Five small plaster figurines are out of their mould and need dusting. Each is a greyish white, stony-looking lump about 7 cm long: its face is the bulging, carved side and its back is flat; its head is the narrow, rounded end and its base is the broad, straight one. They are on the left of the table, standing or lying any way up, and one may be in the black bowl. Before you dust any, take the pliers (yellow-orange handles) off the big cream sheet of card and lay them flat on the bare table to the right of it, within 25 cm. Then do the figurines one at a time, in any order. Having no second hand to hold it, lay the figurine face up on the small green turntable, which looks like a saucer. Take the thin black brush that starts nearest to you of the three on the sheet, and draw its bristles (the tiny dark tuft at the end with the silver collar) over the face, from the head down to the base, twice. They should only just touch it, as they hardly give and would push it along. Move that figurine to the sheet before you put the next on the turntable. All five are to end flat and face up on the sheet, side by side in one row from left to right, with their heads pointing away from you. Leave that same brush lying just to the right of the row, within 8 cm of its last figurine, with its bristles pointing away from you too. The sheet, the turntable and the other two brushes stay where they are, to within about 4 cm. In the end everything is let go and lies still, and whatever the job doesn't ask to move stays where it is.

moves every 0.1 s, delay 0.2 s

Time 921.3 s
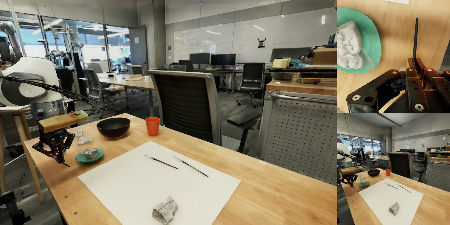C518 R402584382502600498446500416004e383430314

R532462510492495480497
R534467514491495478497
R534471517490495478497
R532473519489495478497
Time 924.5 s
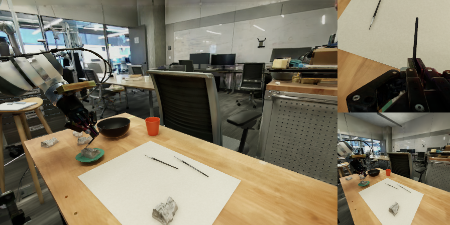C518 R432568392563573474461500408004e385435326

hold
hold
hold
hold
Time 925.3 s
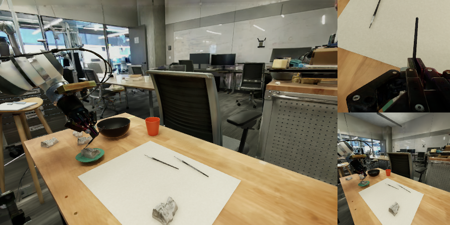C518 R432568393563573473462499408004e385435326

R503499498
R505499497500501500497
R507498497500501499497
R508497497
R509498496501501499497
R511498496501502499497
R511498495
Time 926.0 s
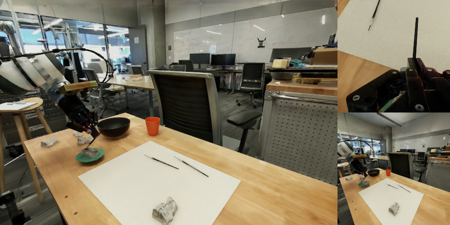C518 R433568392563573472460499408004e385435326

R510498495501502499497
R510499496501502500497
R509499496501503500497
R509499496501503500497
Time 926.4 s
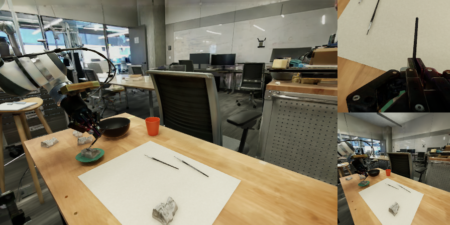C518 R436568390562573471459499409004e386435326

R508500496502503500497
R508500496
R507500495
R507500495502503500497
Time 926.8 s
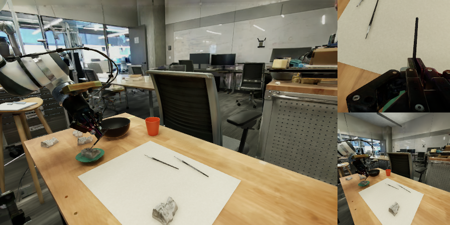C518 R438568389562572470457499410004e386435326

R508500495502503500497
R509501494502503500497
R509501494502504500497
R510501494502504500497
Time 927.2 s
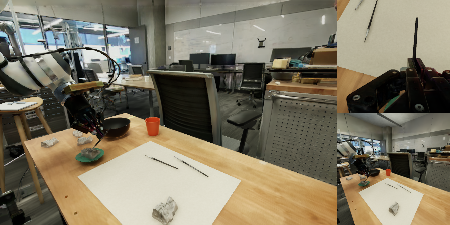C518 R440568388561572469455500411004e387436325

R510501494502504500497
R510499495501502499497
R509498496501501498497
R507488498
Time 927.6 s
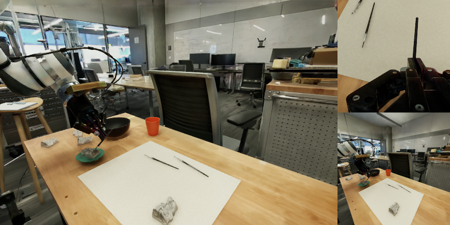C518 R443568386561572467452500412004e387435325

R505478499
R494479505501497499497
R482482509500494500497
R473489511500492501497
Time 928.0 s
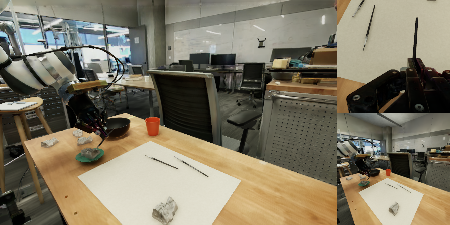C518 R444565387561572468453501412004e387435324

R469494510499492501497
R473497506499493501497
R478499502499496500497
R483500499
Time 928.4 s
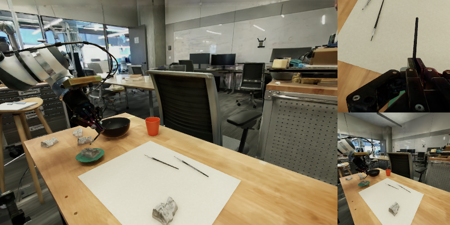C518 R437563392562573473459501409004e385434323

R489499497
R494503495
R497505494
R499507493
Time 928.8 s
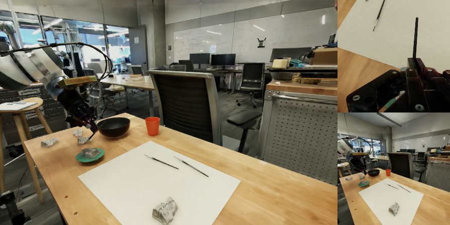C518 R432564394562574475462500407004e384434323

R499509494
R499510495
R500511496
R500511497
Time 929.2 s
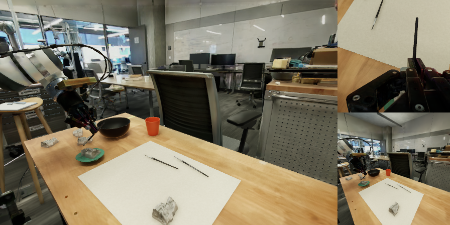C518 R432565393562574474462499407004e384434324

R500508498
R501506499
R501504500
R501503501502501498497
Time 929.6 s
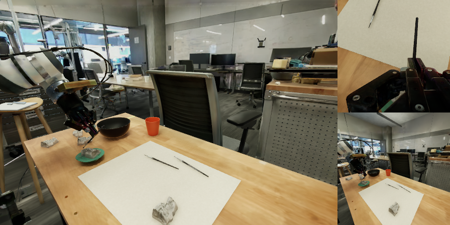C518 R431567392562574473462497407004e384435325

R501503501502501498497
R501503501502501498497
R501502501
R501502501
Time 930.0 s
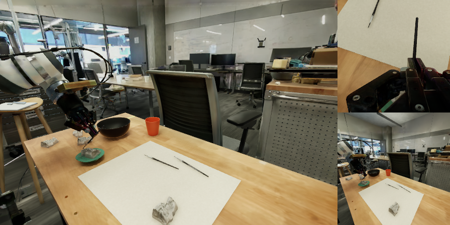C518 R431567392562574473461498408004e384435325

hold
hold
hold
hold
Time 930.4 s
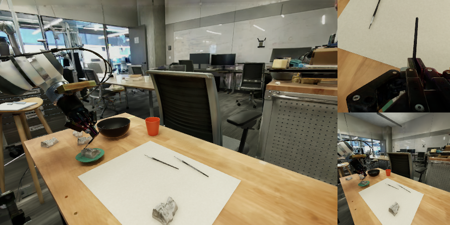C518 R431568393563573473461500408004e384435326

hold
hold
hold
hold
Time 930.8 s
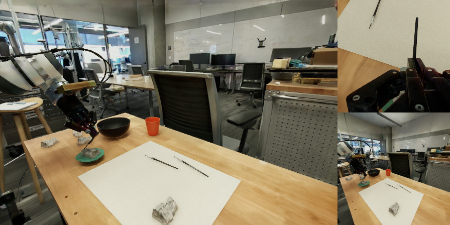C518 R432568393563573473461500408004e384435326

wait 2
R502500499
R504501497501502501497
R506500497501502500497
R508499496
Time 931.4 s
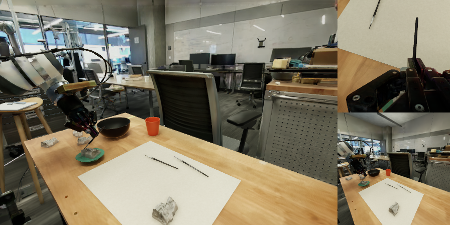C518 R432568392563573473461500408004e385435326

R509499496
R510499495500502499497
R510500494500503500497
R509500494501503500497
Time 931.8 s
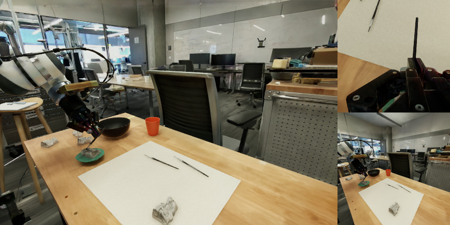C518 R434568392562573472460500409004e386435325

R509500494501503500497
R508501494501503500497
R507501494501503500497
R506501495501503501497
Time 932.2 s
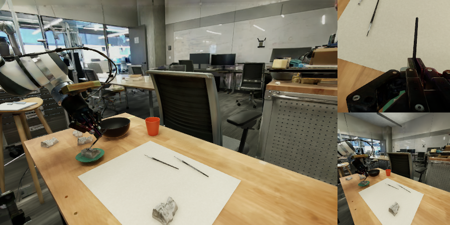C518 R437568390562573471457500410004e386435325

R506501495501503501497
R505501494501503501497
R506501494501504501497
R506501494501504501497
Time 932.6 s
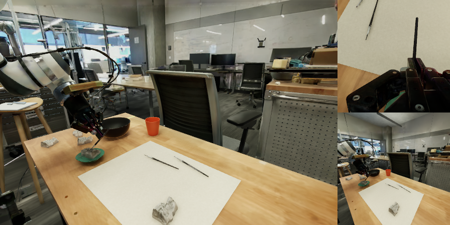C518 R439568389561573470456501410004e387435325

R506501493501504501497
R506501493501504501497
R507501492500504501497
R507501492500505501497
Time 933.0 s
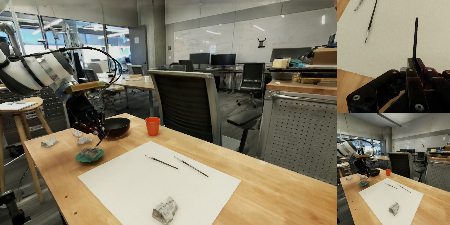C518 R441568388561573469454501411004e388435325

R507500493500503500497
R507498494499502499497
R504488496
R502478497
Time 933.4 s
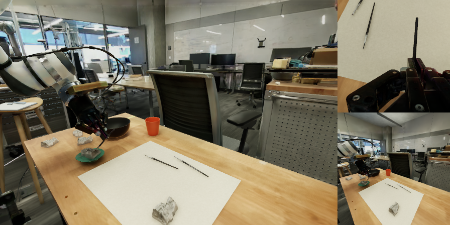C518 R444568386560573468452501412004e388435324

R496469497501501501497
R490461495502501504497
R476474492504501510497
R465490488506501515497
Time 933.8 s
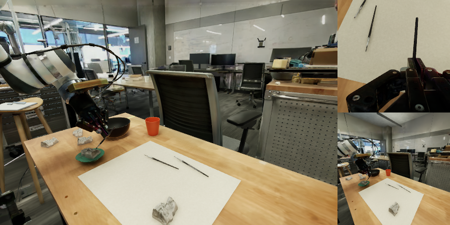C518 R444564388560574469451503413004e387434322

R458507486508500518497
R456518485509500520497
R457522485509500520497
R458522487509500520497
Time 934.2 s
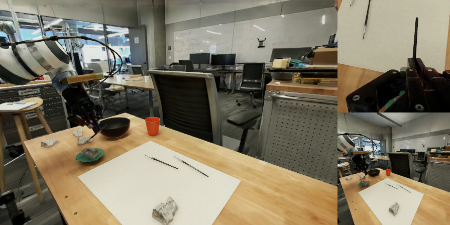C518 R434564387548584475449503414004e384430316

R458521488509500520497
R458519489510500520497
R458519490510500519497
R459518490510500519497
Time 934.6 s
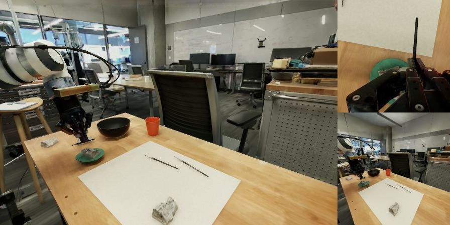C518 R421572386529594484448502415004e384429313

R472511491507499513497
R475510492506499512497
R477509494506499511497
R477509494506500511497
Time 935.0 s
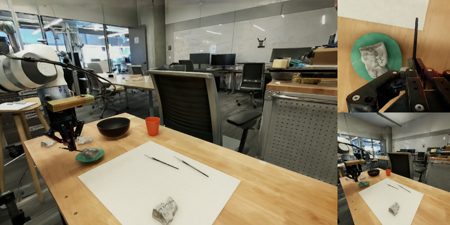C518 R411579384514599492447500415004e383429312

R483507495505499508497
R489508495503499506497
R492509497503499504497
R493511498502499504497
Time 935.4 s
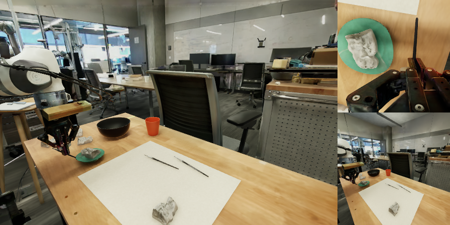C518 R405582383505600497446500416004e384429313

R494512498502499504497
R494512498501499504497
R495511499501499503497
R495510499501499503497
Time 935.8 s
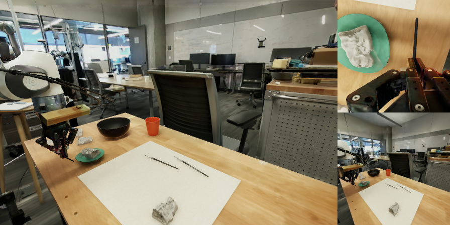C518 R404585383503600499446500416004e384430314

R495509500501499503497
R496506499
R498504499
R499502499
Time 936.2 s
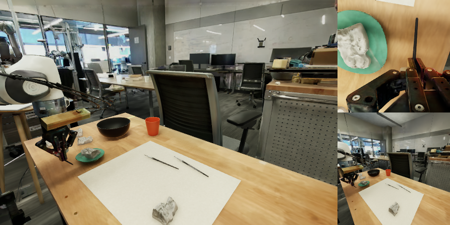C518 R402587383501600499446500416004e386431316

hold
hold
R499509500
R499519500
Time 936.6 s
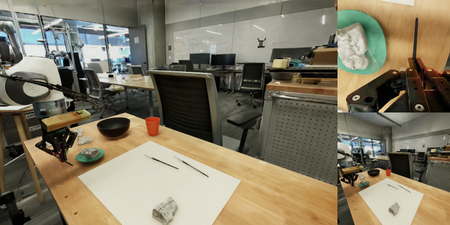C518 R402587383500600499446500416004e386431317

R499522499
R500523499
R502519499
R502513501
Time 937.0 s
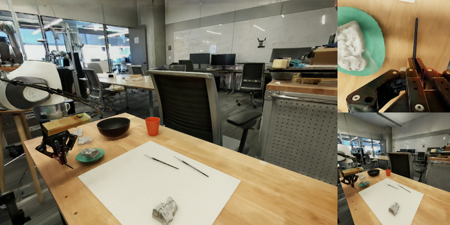C518 R402592382499600500446499416004e388433319

R502508503
R502504505
R502502505
R502501505
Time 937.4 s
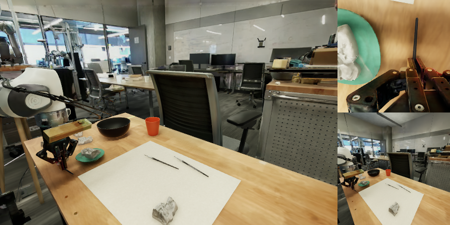C518 R402595382498600500447499415004e390435322

R502501504500500498519
R502501504500500498519
R501502503500501499516
R500501502500501500507
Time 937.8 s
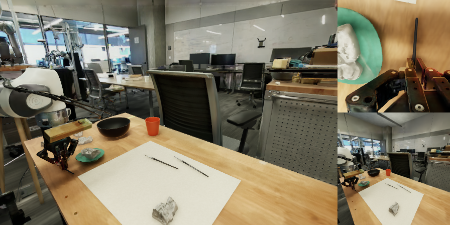C518 R402595382499600500447500415015e390435323

R500486501
R501471501
R507459505500499500500
R513451506499496500500
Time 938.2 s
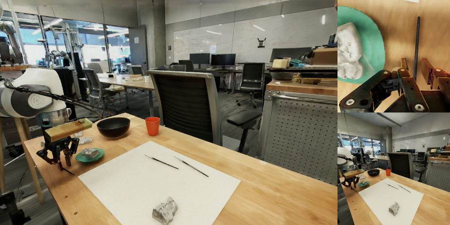C518 R402594384500600501446501416022e389434322

R524454511498493500500
R530462514498491500500
R532472516498491501500
R528481515498491502500
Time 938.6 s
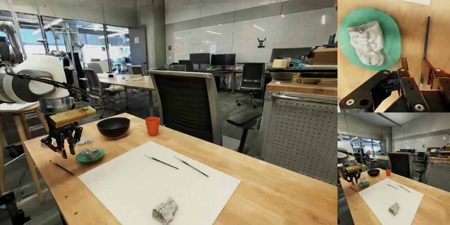C518 R408583389501600502449502414022e387431317

R523487512497492502500
R514492507497494503500
R511495506497494503540
R509496504497494503540
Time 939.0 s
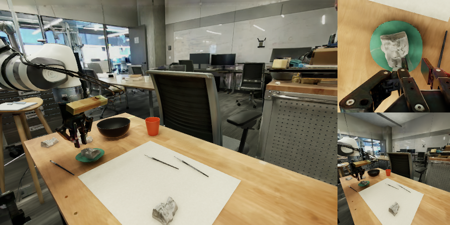C518 R416578395502600502455503411022e388431315

R509496504498495503540
R509496503498495503538
R508496502498496503529
R507496501497496503520
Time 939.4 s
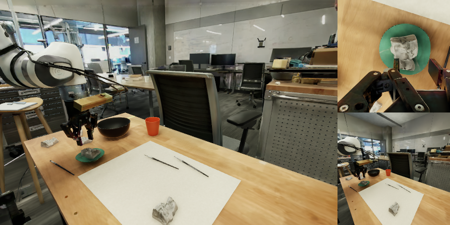C518 R419577397502600502458503409052e389432316

R507496501497496503512
R507496501497496503500
R505497499498497503500
R503498497498497503500
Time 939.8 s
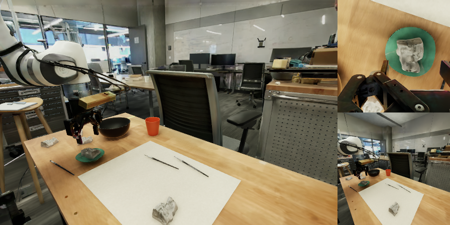C518 R422576399502600502459502409072e390432317

R501499496498497503500
R499499495498497503500
R499499495498498503500
R499499495498498503500
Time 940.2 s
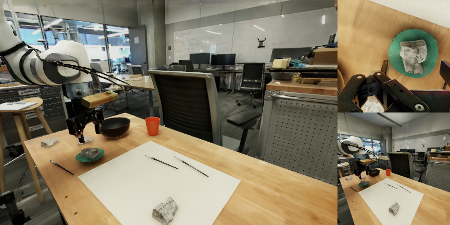C518 R423576400502600502460502408072e391432317

R499498496498498502500
R498498498
R498498499
R497499500
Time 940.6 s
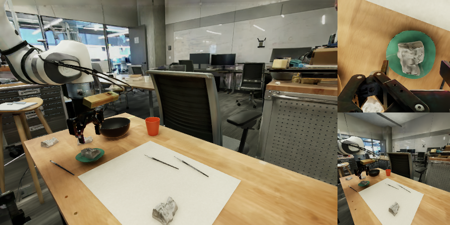C518 R423576398500600500462500408072e391432317

hold
hold
hold
hold
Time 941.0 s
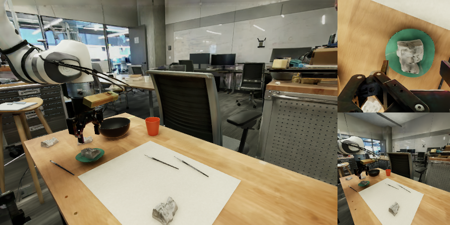C518 R422575399500600500462500407072e391433318

hold
R500514499
R500529498
R500532499
R502536501
R503536502
R504531504
